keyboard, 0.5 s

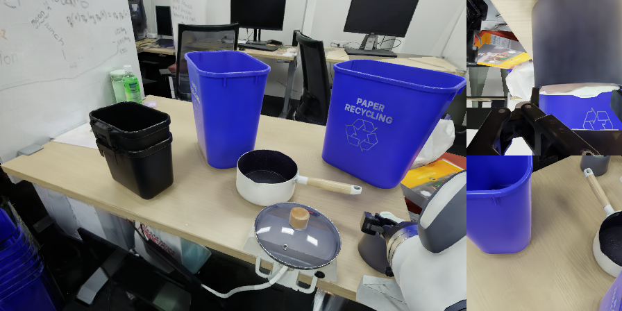R 336 371 334, 42 50 76, -88 0 48, 75. Camera 459, 1 54 84, 100 -3 0

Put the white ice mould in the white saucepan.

> r34 x9
